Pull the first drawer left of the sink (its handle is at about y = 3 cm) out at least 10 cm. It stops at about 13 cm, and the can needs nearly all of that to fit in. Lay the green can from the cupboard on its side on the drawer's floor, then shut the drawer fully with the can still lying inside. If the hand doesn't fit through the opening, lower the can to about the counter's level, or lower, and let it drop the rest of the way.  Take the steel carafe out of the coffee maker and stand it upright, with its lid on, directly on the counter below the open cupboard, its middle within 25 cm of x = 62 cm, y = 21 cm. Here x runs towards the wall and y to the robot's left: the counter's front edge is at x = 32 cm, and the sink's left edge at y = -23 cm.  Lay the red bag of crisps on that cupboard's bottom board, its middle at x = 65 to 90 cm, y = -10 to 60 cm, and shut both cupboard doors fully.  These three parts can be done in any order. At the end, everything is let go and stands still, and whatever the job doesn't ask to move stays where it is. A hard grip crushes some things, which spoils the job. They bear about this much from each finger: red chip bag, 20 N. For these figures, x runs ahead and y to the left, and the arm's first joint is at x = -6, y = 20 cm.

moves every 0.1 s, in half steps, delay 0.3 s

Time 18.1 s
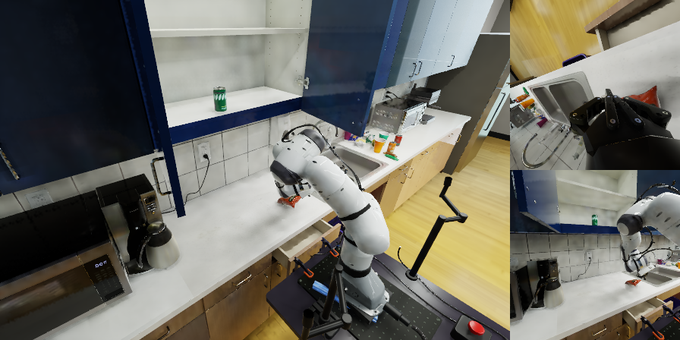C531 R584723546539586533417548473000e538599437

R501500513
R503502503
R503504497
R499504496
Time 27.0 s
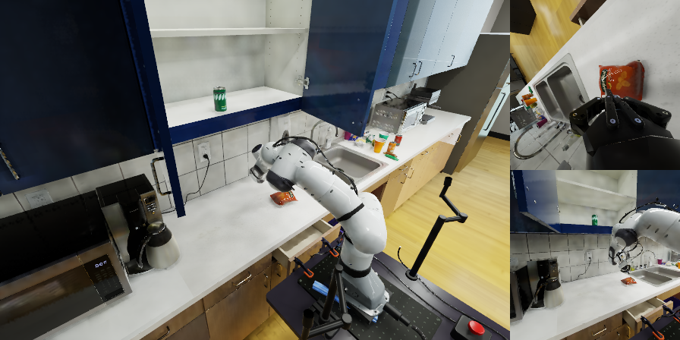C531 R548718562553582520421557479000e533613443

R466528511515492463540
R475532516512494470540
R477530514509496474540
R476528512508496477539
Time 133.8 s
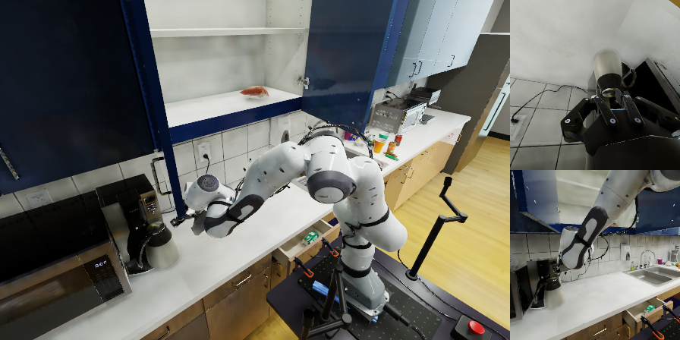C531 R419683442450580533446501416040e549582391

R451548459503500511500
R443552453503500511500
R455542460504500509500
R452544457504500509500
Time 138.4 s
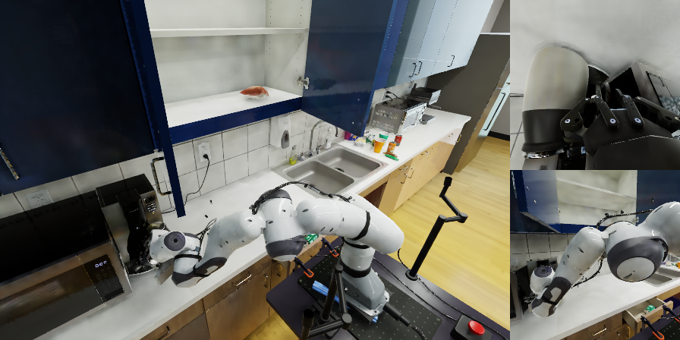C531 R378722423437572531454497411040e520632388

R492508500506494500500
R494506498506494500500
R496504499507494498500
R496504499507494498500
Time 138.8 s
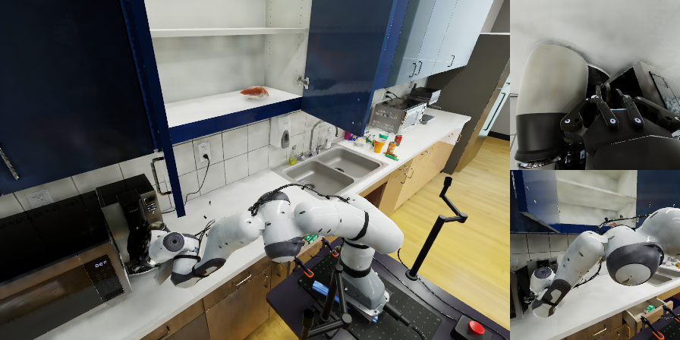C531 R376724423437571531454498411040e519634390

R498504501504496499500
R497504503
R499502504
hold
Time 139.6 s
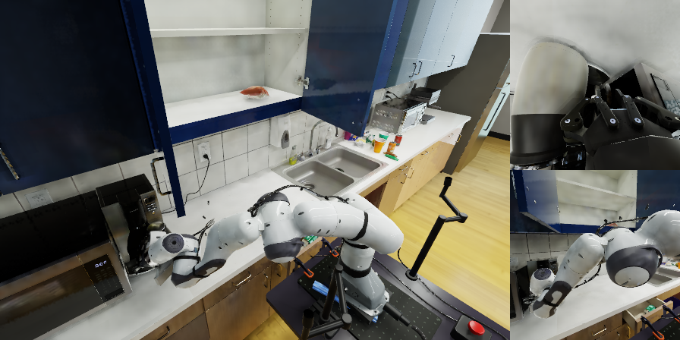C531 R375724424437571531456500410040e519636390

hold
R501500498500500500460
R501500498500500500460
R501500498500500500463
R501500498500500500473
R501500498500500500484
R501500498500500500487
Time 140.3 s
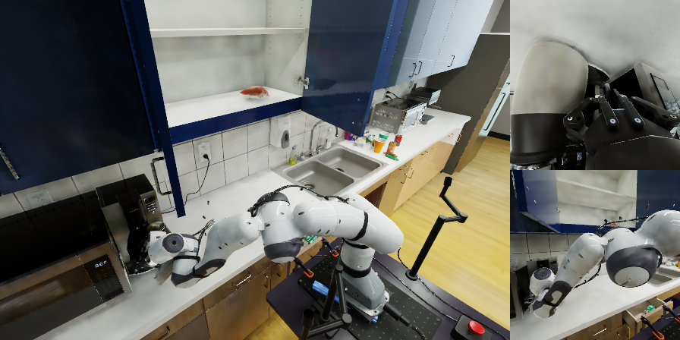C531 R375724423437571531456500410021e519636390

R501500498500500500487
R501500498500500500487
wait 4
R505500497500496500490
R508500494500490500490
R518500488500480500490
R527500485500472500490
R540498484499468498490
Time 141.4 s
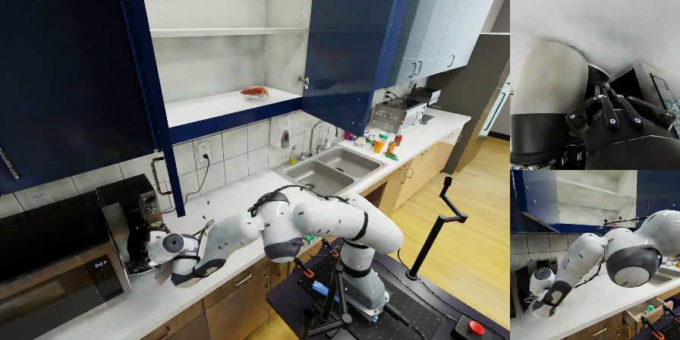C531 R375724423436571531457500410013e519635391

R546496484499466498490
R552496483499464496490
R558496485499464496490
R561496488500464494490
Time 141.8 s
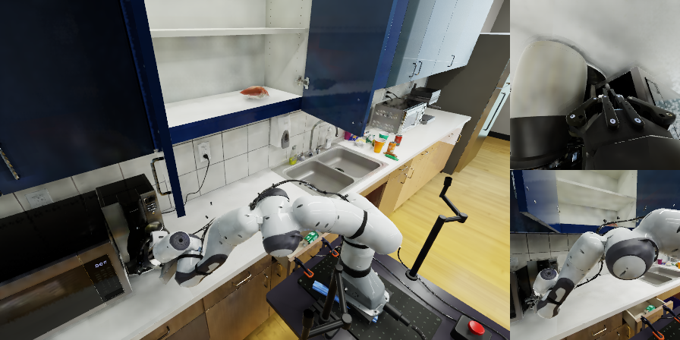C531 R376725422432569523468500405013e518633395

R563496491500464494490
R566496495500464494490
R565496497499464496490
R566496502501464496490
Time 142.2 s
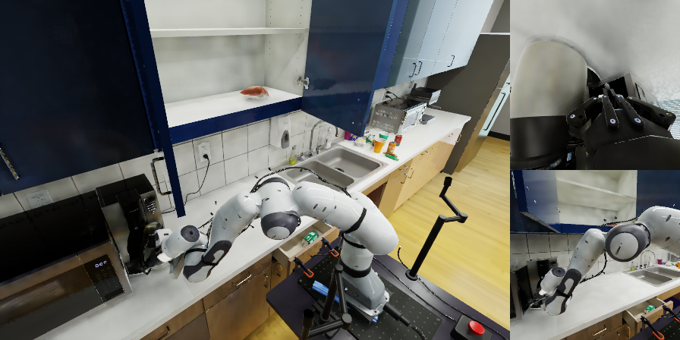C531 R380725419429569510486500401013e519627405

R565496506501464496490
R564496508501464496490
R563496511501464498490
R560496515502464499490
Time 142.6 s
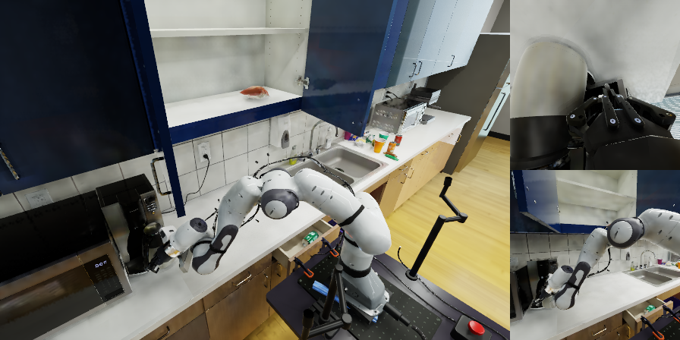C531 R386725418429570497504499400013e521622420

R553494517502466499490
R536494518502476499490
R528494518502480501490
R524494517502482501490
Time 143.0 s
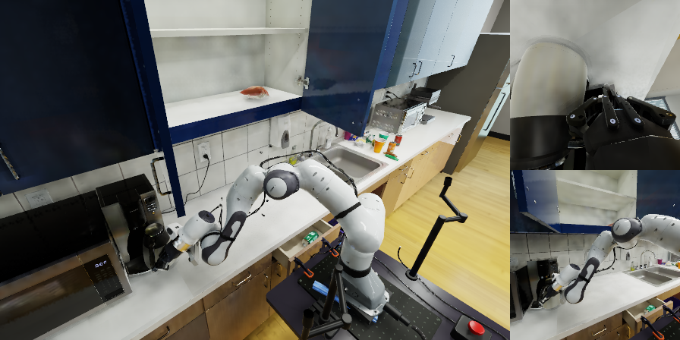C531 R394725418431570483523499403013e526622436

R522494517502480501490
R520494518502484501490
R519494520502484501490
R519494520501484502490
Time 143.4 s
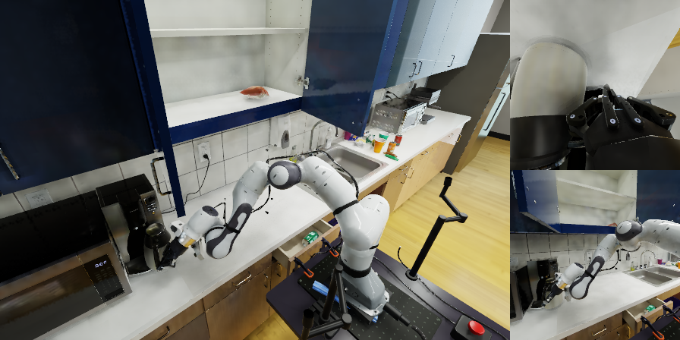C531 R398725419434571476534499406013e531624448

R516494519502488501490
R512494518499492502490
R508494515
R506494514
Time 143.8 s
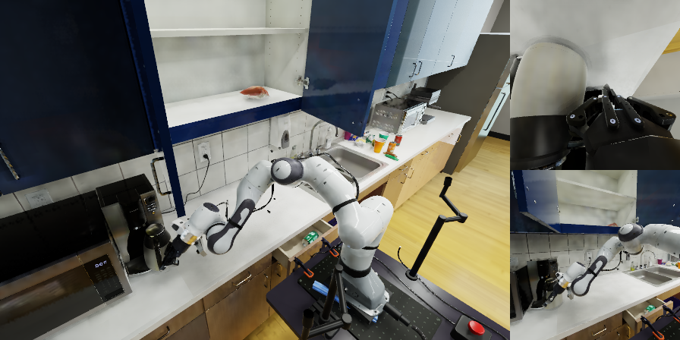C531 R400725419436571470542499409013e535627455

R504494514
R504494514
R504494514
R503494513
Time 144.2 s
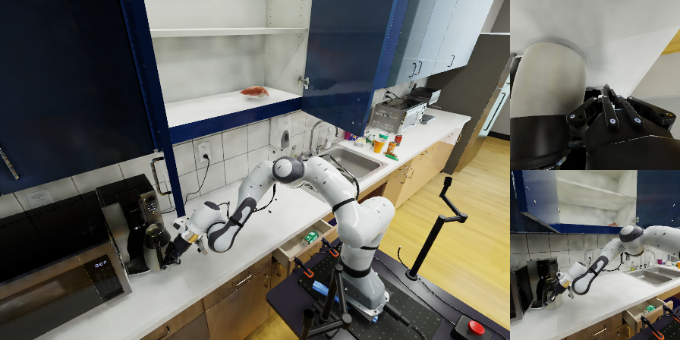C531 R401725420437571468544499410013e537629458

R501494511
R500494508
R499494504
R498494501
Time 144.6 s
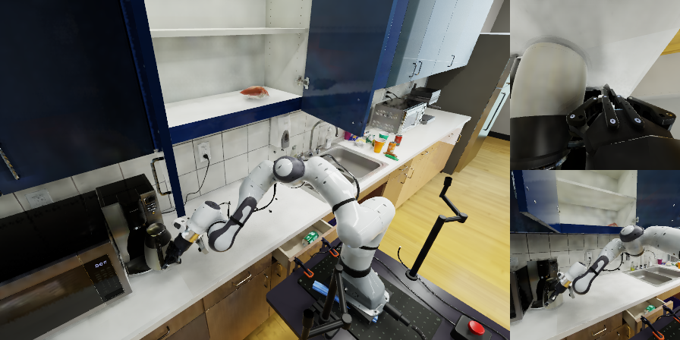C531 R401725421437571468544499410013e538629459

R498494499
R498494499
R504486495
R509476490
R522472479
R532468474
R536466475
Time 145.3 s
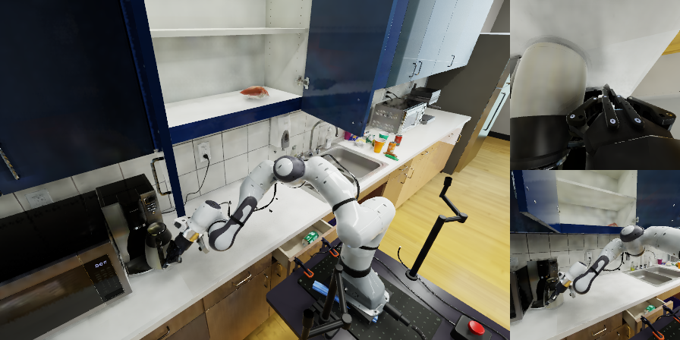C531 R402725421437571468544499410013e538629459

R530470488
R526472495
R521472498504506501490
R518472497503506503490
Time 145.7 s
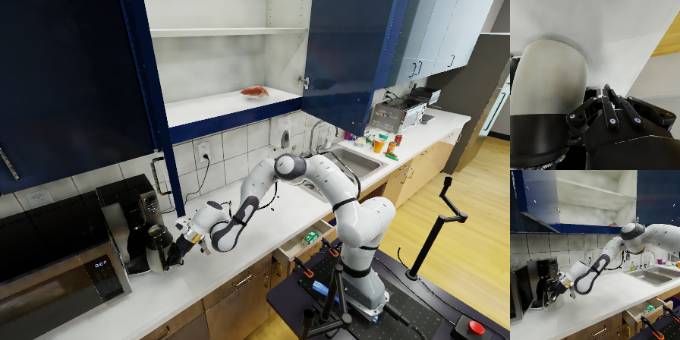C531 R405723417438571467546498411013e539626459

R516470494503504503490
R512470493
R510470493
R510470494501506502490
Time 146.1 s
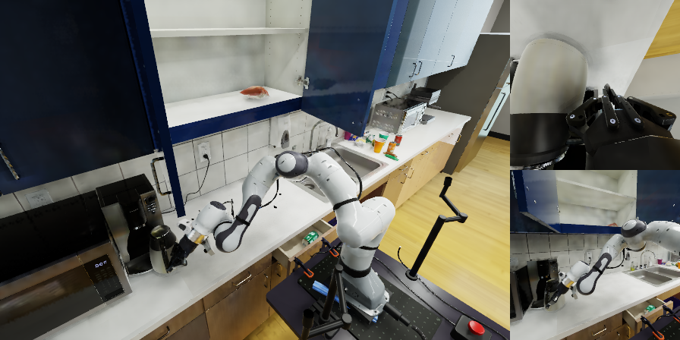C531 R409723416438571467545498411013e540622458

R505472497501506502490
R500474500501506504490
R495474503503504505490
R493476504503504505490
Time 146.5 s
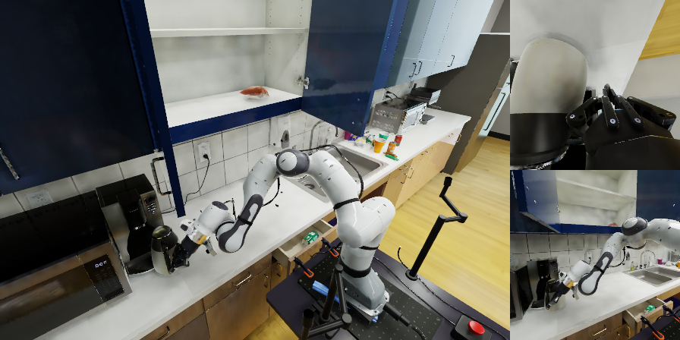C531 R412722414438572467546498411013e540619457

R491476504501504504490
R491476504501504504490
R491478502
R496484501
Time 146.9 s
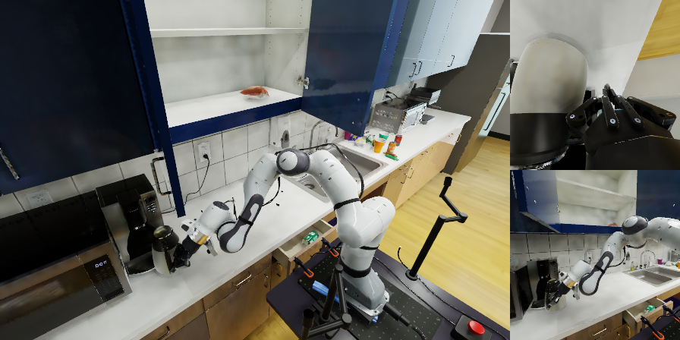C531 R413722414438572467545499411013e540617456

R498492499
hold
R502504501
R501506502
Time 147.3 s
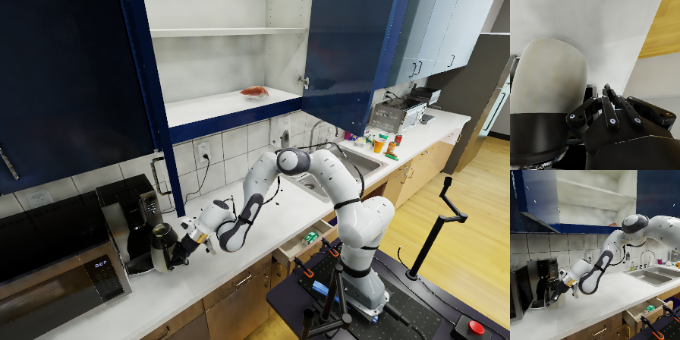C531 R411719414436571469544500410013e540616455

R499506502
R498502499
hold
hold
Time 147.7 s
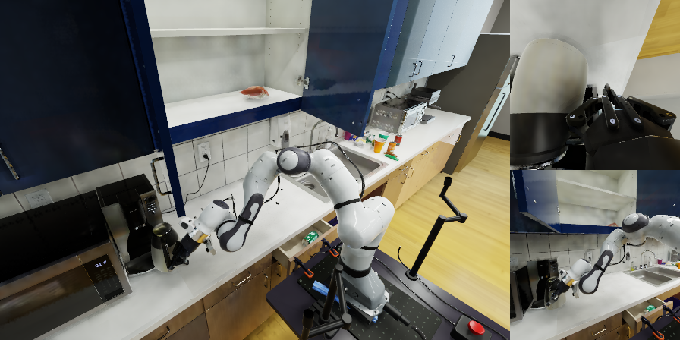C531 R412719414437571469544500410013e540615454

R523496513500502500490
R548492528500506500490
R554492531500506500490
R570490548501510498490
R575484558501512496490
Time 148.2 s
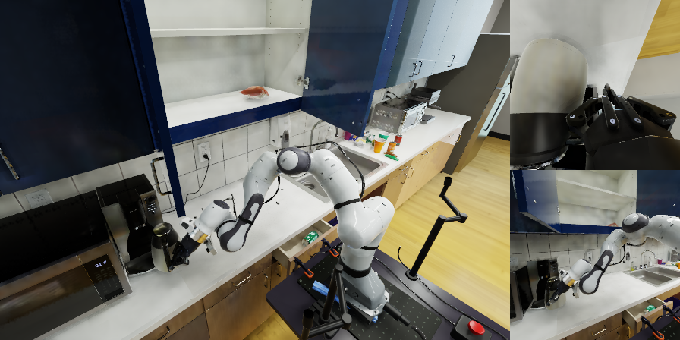C531 R412718415436570469544500410013e540614455

R584482565503514497490
R570484553503510497490
R570484555503512497490
R567484556503512497490
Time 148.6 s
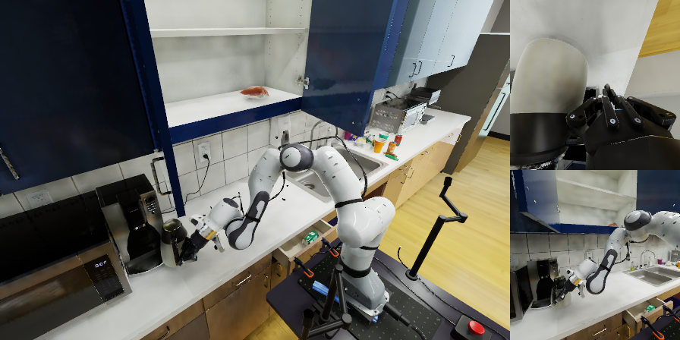C531 R420718421434569471539499408013e544610456

R569486565501514498490
R560488554501512496490
R553490563501512496490
R547494569502512499490
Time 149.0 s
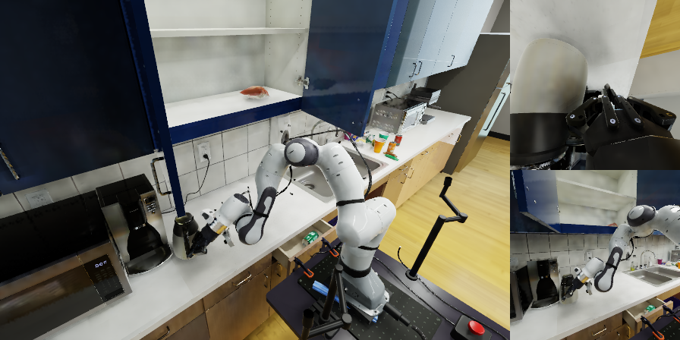C531 R429717430433570476534500406013e548604456

R543494578502514499490
R534494565502512499490
R531496569501512498490e535492522
R526496572501512498490e538498527
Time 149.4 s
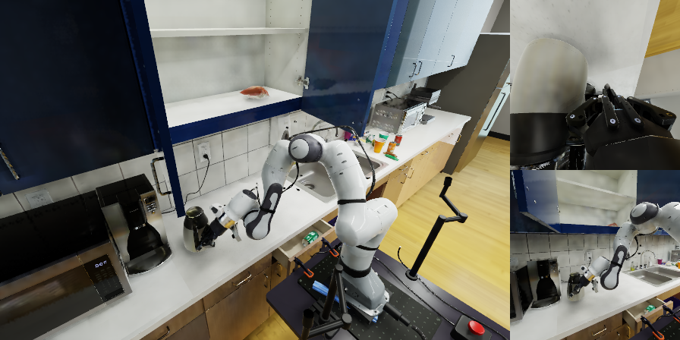C531 R437717441432570481527499404013e553600457

R526498580500512500490
R521500566502508499490
R519506567502508499490
R516508569502508499490
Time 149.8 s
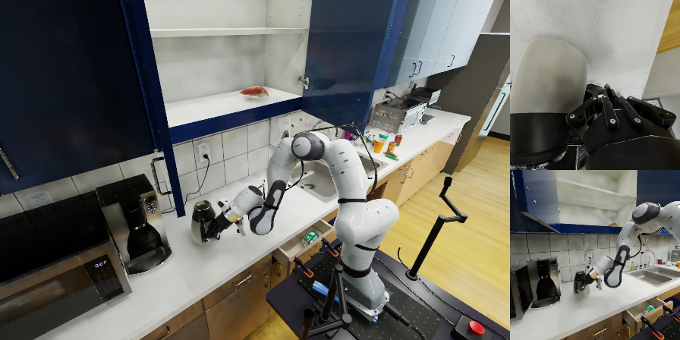C531 R441717453430570486519499402013e557600460

R515510575501510498490
R509512565501508498490
R509514571501508498490
R506514576502508499490
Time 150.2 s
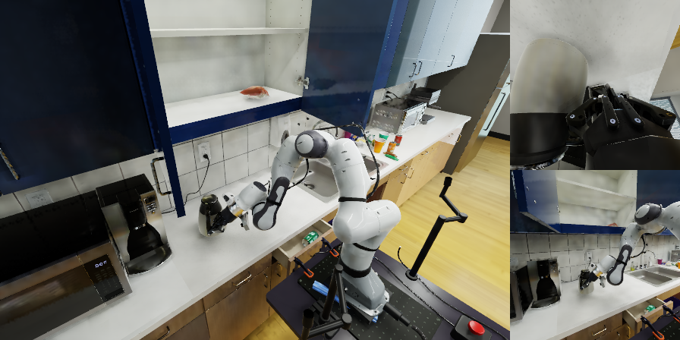C531 R446717465429570491512499401013e562600463

R506514583502508499490
R501514571502506501490
R501520565502504501490
R500524552500502500490
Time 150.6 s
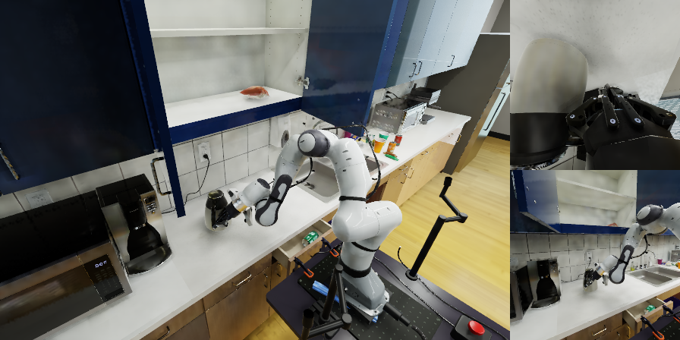C531 R450718476429571496504499400013e566600466

R500528544
R499526535502498499490
R494526528
R493526519e510534524
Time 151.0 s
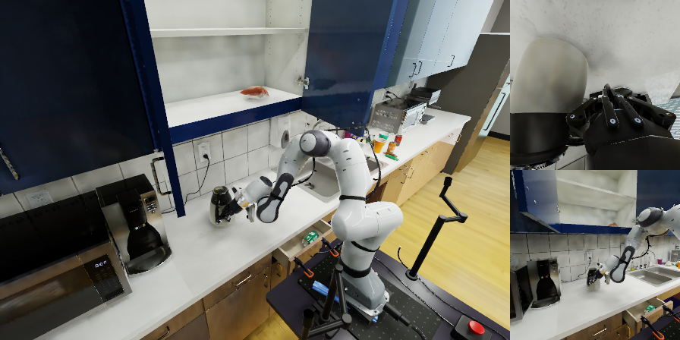C531 R453719486429570500498499400013e569603469

R492526514
R492528512
R490526507
R488526507
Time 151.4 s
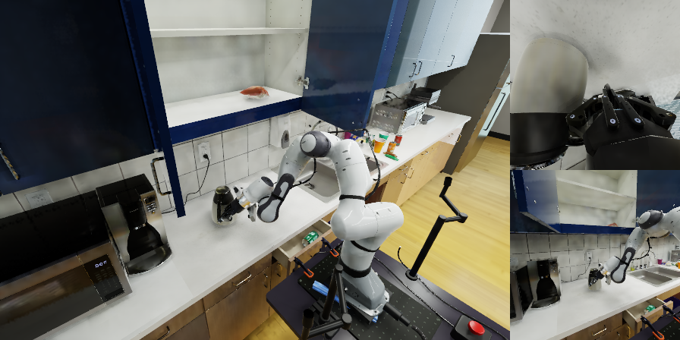C531 R454722490429571501498500400013e570605472

R484524504
R484520504
R484516504
R484512504
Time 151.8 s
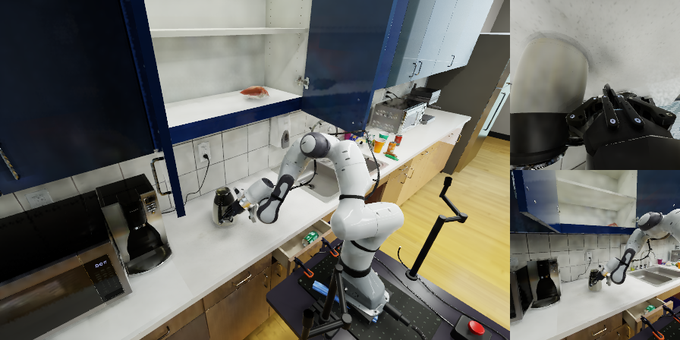C531 R455725491429571501498500400013e571607473

R486510504
R487508503
R487508501
R488506499
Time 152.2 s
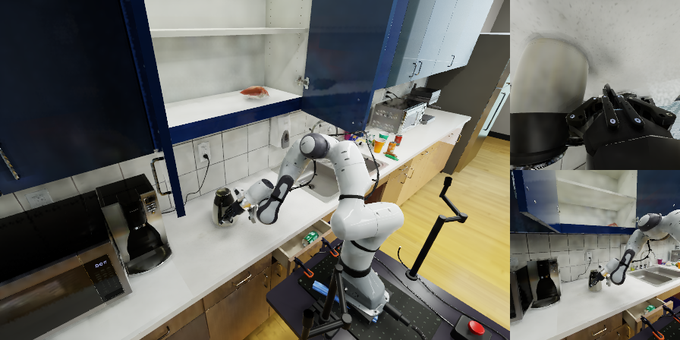C531 R455726491429571501498500400013e571609474

R492504498
R499504498
R502504499
R506502500
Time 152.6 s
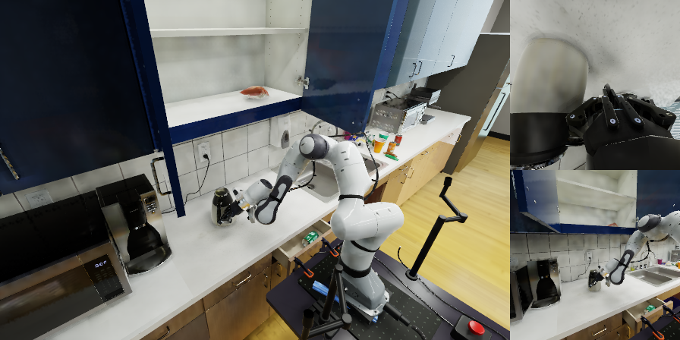C531 R453727492429571501500501400013e570610474

R506502500
R506506500
R506510500
R506510500498502499527
R506510500498502499527
R504510499498502499526
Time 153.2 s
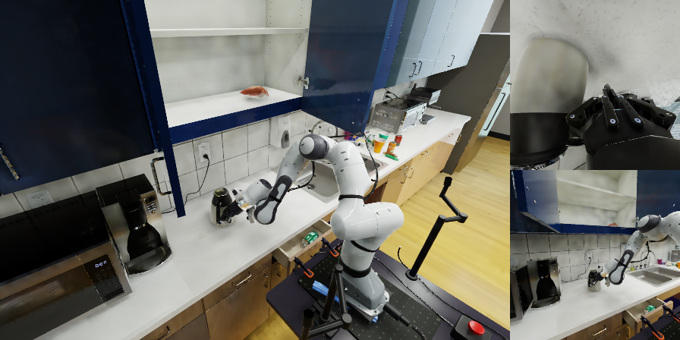C531 R452727492429570501500501400013e570610475

R508514494496502499517
R511518491495502496508
R511518489495502496500
R511518491495502496500
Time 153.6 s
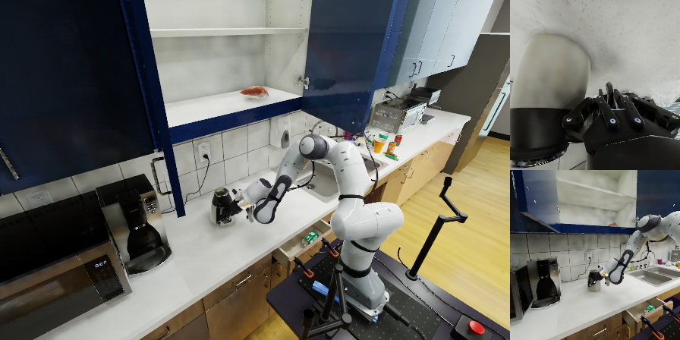C531 R451726493429570501500502400036e570611475

R510516493
R507510496
R506506500
hold
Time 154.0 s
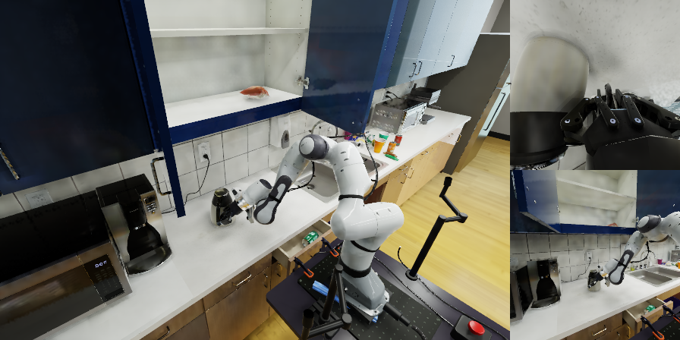C531 R452727492429570501500501400040e570611475

hold
R533476501
R566456500
R587422493502502494500
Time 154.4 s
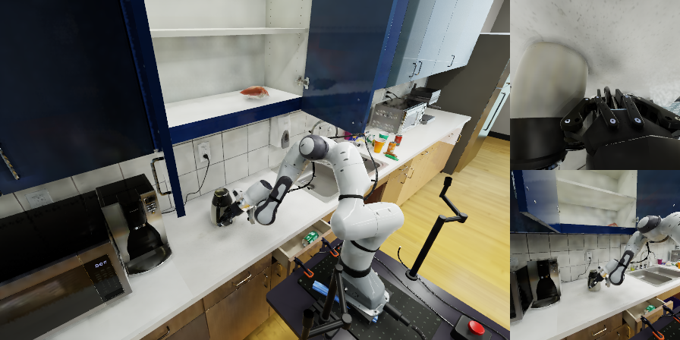C531 R453728491429571500500500400040e570611475

R598396484505502489500
R565370462512504472500
R533356441516508457500
R501342430524514453495
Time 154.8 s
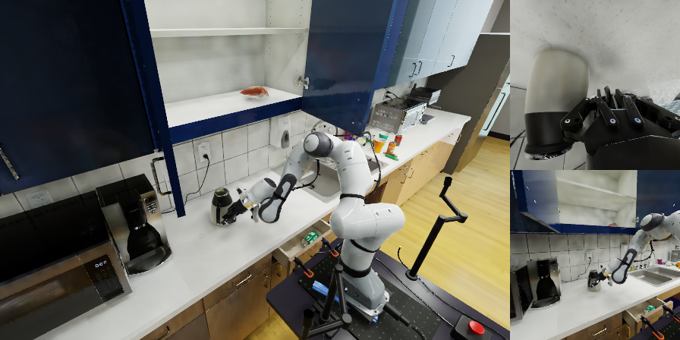C531 R459724492429571501498499400040e576606474

R487332428531520455495
R485330434540526461490
R488328439546530469494
R486330444550534477489
